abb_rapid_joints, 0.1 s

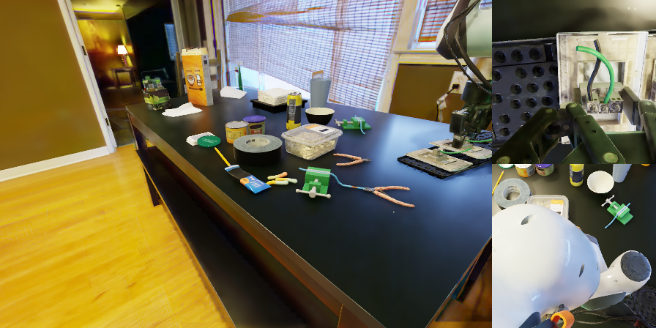R joints -24 21 -21 -145 28 161 -51, 280 -331 52, -2 4 -100, 33 94 3, 43. Camera 165 514 327, 71 -54 -45, -62 -78 -5
MoveAbsJ [-24.4,21.0,-20.8,-144.9,27.7,161.4,-50.9], vmax, fine, tool0;
g_MoveTo 43.2;

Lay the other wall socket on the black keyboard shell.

MoveAbsJ [-27.7,24.1,-17.0,-143.8,30.9,165.5,-55.2], vmax, fine, tool0;
g_MoveTo 3.4;
